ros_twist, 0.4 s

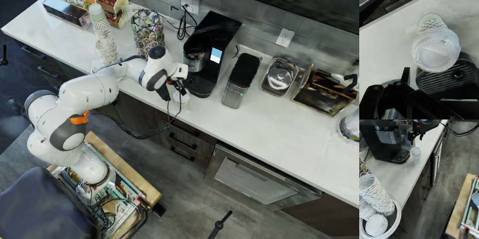R 574 -58 201, 29 -9 -95, 26 96 -1, 87. Camera 36 -515 1198, 36 30 -89, 65 -76 1

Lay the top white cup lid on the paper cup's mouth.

twist: {linear: {x: -0.001, y: 0.000, z: 0.000}, angular: {x: 0.00, y: 0.00, z: 0.00}}
gripper: {position: 0.088}
